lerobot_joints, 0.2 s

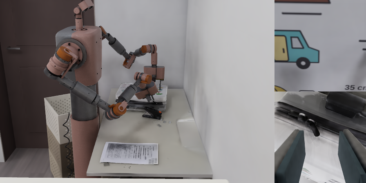R joints 142 -102 -144 -74 42 70 139, 404 182 112, 25 63 -73, -92 -9 -38, 26. L joints -124 -55 139 -120 -51 110 29, 415 367 125, 1 0 -100, -100 0 -1, 78. Camera 518 -1776 879, -10 93 -34, 99 10 0
{"right_j1.pos": 142.0, "right_j2.pos": -102.1, "right_j3.pos": -144.1, "right_j4.pos": -74.0, "right_j5.pos": 42.4, "right_j6.pos": 69.6, "right_j7.pos": 138.8, "right_grip.pos": 33, "left_j1.pos": -123.7, "left_j2.pos": -55.0, "left_j3.pos": 139.1, "left_j4.pos": -119.9, "left_j5.pos": -50.5, "left_j6.pos": 109.5, "left_j7.pos": 29.1, "left_grip.pos": 100}

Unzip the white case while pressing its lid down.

{"right_j1.pos": 144.9, "right_j2.pos": -102.3, "right_j3.pos": -143.2, "right_j4.pos": -69.4, "right_j5.pos": 47.5, "right_j6.pos": 70.7, "right_j7.pos": 144.9, "right_grip.pos": 31, "left_j1.pos": -123.7, "left_j2.pos": -55.0, "left_j3.pos": 139.1, "left_j4.pos": -119.9, "left_j5.pos": -50.5, "left_j6.pos": 109.5, "left_j7.pos": 29.1, "left_grip.pos": 100}
